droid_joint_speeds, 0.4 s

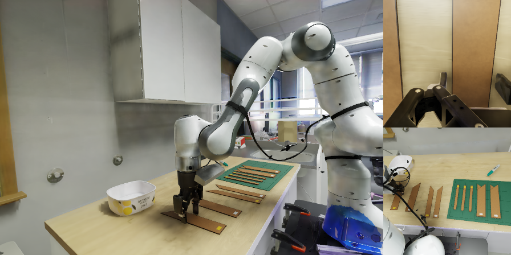R joints 36 16 0 -131 -1 146 34, 436 310 10, -1 0 -100, -3 100 0, 63. Camera 49 797 362, 60 -80 -7, -80 -60 -4

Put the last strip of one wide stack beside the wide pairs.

[0.00, 0.00, 0.00, 0.00, 0.00, 0.00, 0.00, 0.87]
